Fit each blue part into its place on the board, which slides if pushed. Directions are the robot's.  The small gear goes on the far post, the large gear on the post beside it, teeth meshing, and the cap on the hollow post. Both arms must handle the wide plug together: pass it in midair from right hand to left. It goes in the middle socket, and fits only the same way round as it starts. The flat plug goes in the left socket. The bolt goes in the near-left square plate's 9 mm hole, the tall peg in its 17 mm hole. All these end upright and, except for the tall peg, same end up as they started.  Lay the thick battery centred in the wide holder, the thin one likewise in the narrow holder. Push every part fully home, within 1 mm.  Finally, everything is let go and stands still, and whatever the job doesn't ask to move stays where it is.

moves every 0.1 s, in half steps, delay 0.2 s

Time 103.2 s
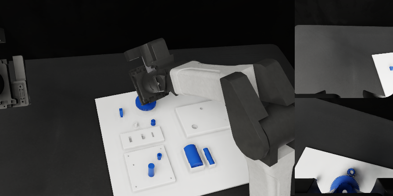C548 R499671399466573560587500549030 L424627362490569572599500513074

hold
R498506500
R496514498496498502490
R496516498
R496516498
R498508500
R498506500
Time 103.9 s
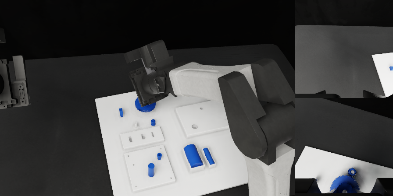C548 R499673398466573559587500550030 L424627362490569572599500513074

R498506500
R498506502
R498506502
R498506504
R496506504500500502490
R496506506
R498506506
R498500504
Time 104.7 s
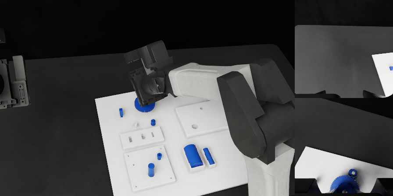C548 R498674399465573559587501550030 L424627362490569572599500513074

R498498504
R500498502
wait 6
R502500502
R502502502
R504504500498502498490
R504506498
R504508500
R506512500
R506514500496502498490
